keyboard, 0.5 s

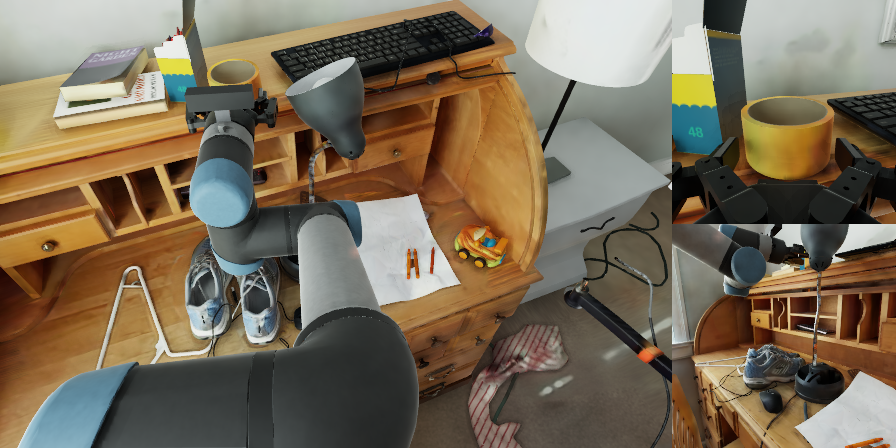R -174 430 654, -11 13 98, 99 0 11, 85. Camera 876, 0 76 65, 100 -1 0

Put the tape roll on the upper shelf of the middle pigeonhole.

> a2 w10
